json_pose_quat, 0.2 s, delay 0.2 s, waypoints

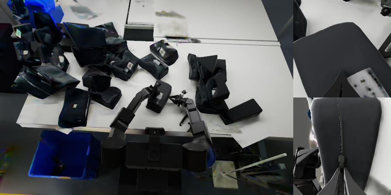R 539 -129 58, 39 89 -22, -8 -20 -98, 6. L 574 -31 94, 50 -59 -63, -78 -63 -3, 0. Camera -149 20 1331, 47 3 -88, 6 -100 -1
{"right": {"position": [0.539, -0.129, 0.058], "rotation": [0.612, -0.764, 0.157, -0.132], "gripper": 0.006}, "left": {"position": [0.574, -0.031, 0.094], "rotation": [0.171, 0.812, -0.397, 0.392], "gripper": 0.000}}

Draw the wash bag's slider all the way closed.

{"right": {"position": [0.574, -0.143, 0.058], "rotation": [0.613, -0.760, 0.167, -0.138], "gripper": 0.000}, "left": {"position": [0.565, -0.020, 0.064], "rotation": [0.163, 0.829, -0.392, 0.364]}}
